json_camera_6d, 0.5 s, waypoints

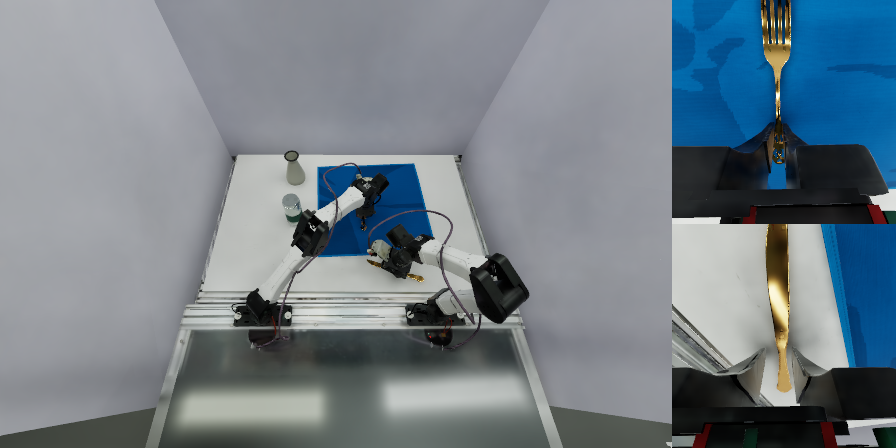R 238 183 999, -21 42 88, 37 -80 47, 34. L 116 -37 1113, 2 12 99, 100 -4 -1, 11. Camera 972, 0 -50 -86
{"right": {"position": [0.238, 0.183, 0.999], "rotation": [-0.904, -0.427, -0.011, 0.373, -0.802, 0.467], "gripper": 0.034}, "left": {"position": [0.116, -0.037, 1.113], "rotation": [-0.034, -0.992, 0.123, 0.999, -0.035, -0.011], "gripper": 0.011}}

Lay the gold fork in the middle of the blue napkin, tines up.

{"right": {"position": [0.232, 0.179, 1.007], "rotation": [-0.905, -0.425, -0.029, 0.364, -0.807, 0.465], "gripper": 0.034}, "left": {"position": [0.118, -0.055, 1.108], "rotation": [-0.046, -0.998, 0.042, 0.999, -0.046, 0.011], "gripper": 0.000}}
